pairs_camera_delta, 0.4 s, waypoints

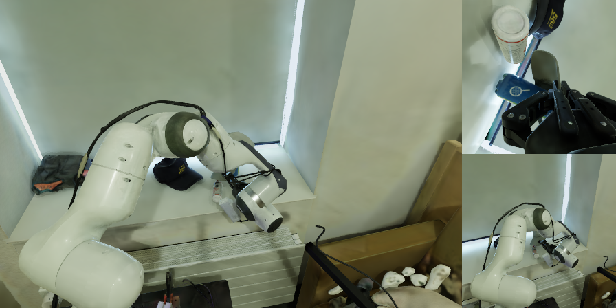R -23 89 1182, -51 -44 74, -37 -67 -65, 7. Camera 835, 0 -84 -54

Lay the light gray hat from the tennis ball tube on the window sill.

position x=-16 y=-71 z=-63 rotation rx=+4.9 ry=-0.9 rz=+2.8 grip=-7
